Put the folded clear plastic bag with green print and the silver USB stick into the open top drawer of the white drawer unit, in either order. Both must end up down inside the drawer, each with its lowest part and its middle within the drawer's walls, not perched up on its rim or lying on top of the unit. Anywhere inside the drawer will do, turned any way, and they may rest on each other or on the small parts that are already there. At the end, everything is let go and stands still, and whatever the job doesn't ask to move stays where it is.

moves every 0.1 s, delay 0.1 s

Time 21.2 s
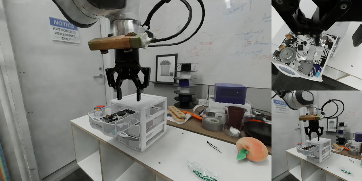C510 R499527342500600502402500522062e411424268

R562518472498461500500
R560523480498460500500
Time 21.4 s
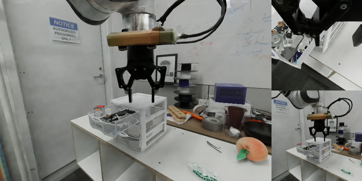C510 R506528337501600501400501508062e413425269

R559526485499460501500
R559528487499460500500
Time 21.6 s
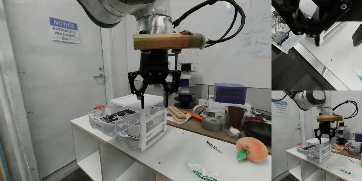C510 R517532333501600501402501483062e419429272

R561530487499460500500
R562532487499460500500
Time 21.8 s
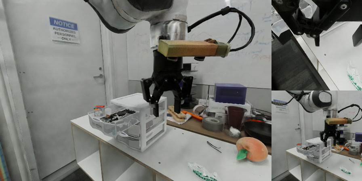C510 R525537329500600500407500463062e425433274

R561540489500462500500
R560548490500463500500
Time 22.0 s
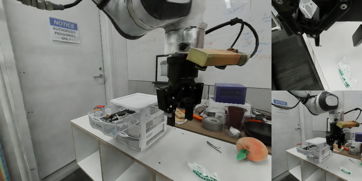C510 R534542326500600500416500446062e431437276

R548554494500470500500
R539558499500476500500
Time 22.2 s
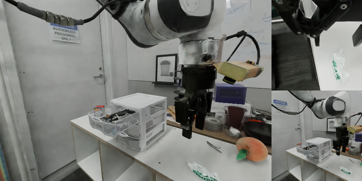C510 R541549324499600499426499432062e438443277

R527553504501485499500
R518546508501492498500
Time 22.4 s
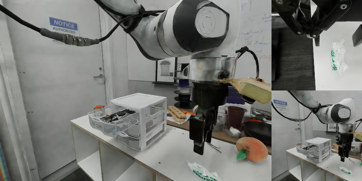C510 R544559322498600499433498426062e443449278

R512533509501496498500
R509523508501497498500
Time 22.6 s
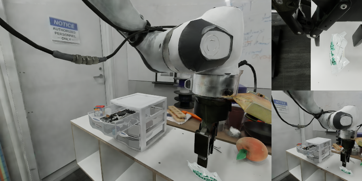C510 R545566323498600499434498425062e445453279

R508511507502498498500
R507503506502499497500
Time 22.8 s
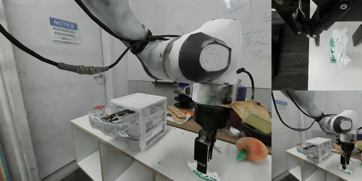C510 R546568323498600499435497424062e446454280

R507498504502499497500
R506497504
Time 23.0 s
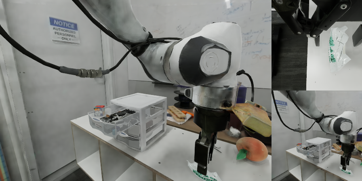C510 R546569324498600499435498424062e447455280

R505497504
R504497504
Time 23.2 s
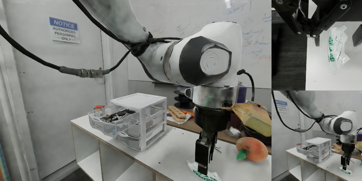C510 R547569324499600499435499424062e447455280

R503498503
R501498502
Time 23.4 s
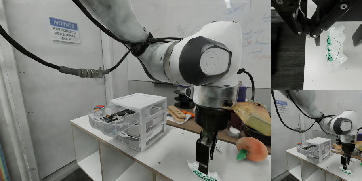C510 R547569324500600500435500424062e447455280

hold
hold
